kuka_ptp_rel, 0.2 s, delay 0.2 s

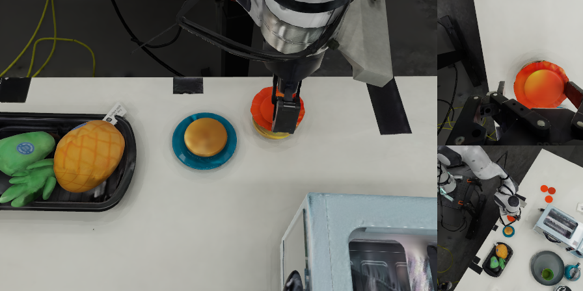R joints 7 35 -16 -116 19 147 86, 571 -97 50, -4 3 -100, 95 -32 -5, 88. Camera 873 -268 564, -44 12 -89, 24 97 1

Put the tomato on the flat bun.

PTP_REL {A1 -0.04, A2 -0.01, A3 0.03, A4 0.04, A5 -0.13, A6 0.10, A7 0.12}
